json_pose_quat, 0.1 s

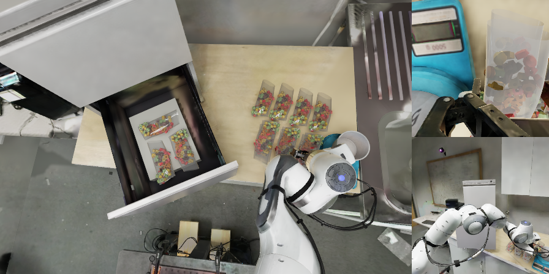R 592 -497 57, 32 -11 -94, 32 95 0, 75. Camera 438 -208 952, 24 12 -96, 3 -99 -11
{"arm": {"position": [0.592, -0.497, 0.057], "rotation": [0.169, 0.159, 0.972, -0.027], "gripper": 0.075}}

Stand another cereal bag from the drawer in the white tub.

{"arm": {"position": [0.593, -0.496, 0.080], "rotation": [0.168, 0.159, 0.972, -0.028], "gripper": 0.074}}
